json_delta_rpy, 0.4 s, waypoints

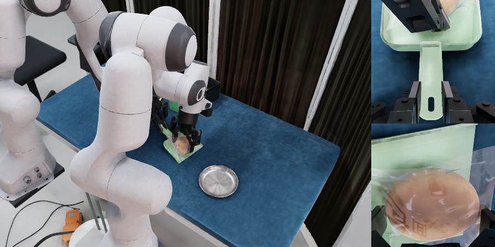R 400 -113 30, -34 -4 -94, -15 -98 10, 79. L 427 12 37, -8 -59 -80, -99 14 -1, 18. Camera -305 -687 1016, 57 45 -69, 62 -79 0

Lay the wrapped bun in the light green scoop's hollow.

{"right": {"position": {"x": -0.9, "y": 0.7, "z": -3.2}, "rotation": {"roll": 0.3, "pitch": 0.1, "yaw": 0.5}}, "left": {"position": {"x": 0.2, "y": -0.2, "z": 0.1}, "rotation": {"roll": 0.0, "pitch": -0.1, "yaw": 0.0}, "grip": 0.00}}
